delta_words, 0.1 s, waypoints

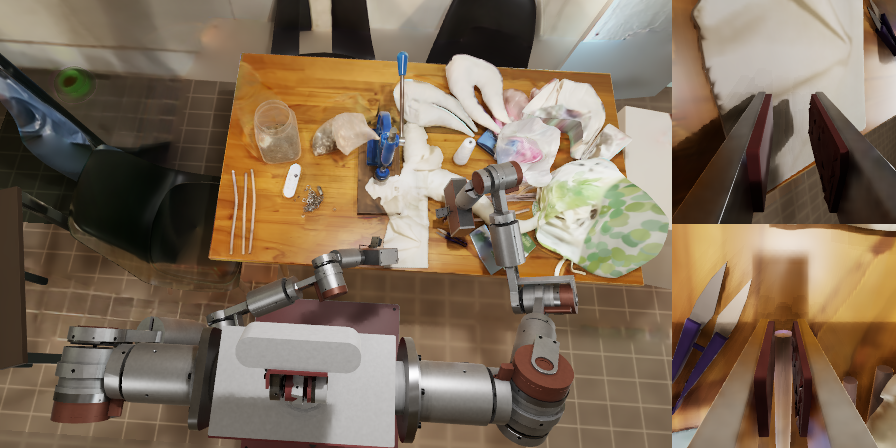R 345 1284 438, -4 100 0, -7 -1 100, 8. L 166 1286 331, 67 70 24, 74 -64 -18, 17. Camera 1312, 0 95 32, 100 0 0

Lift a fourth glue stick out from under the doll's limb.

R left 28 up 7 near 4 cw 1 tipleft 2 close 8 L right 0 tipaway 0 close 1
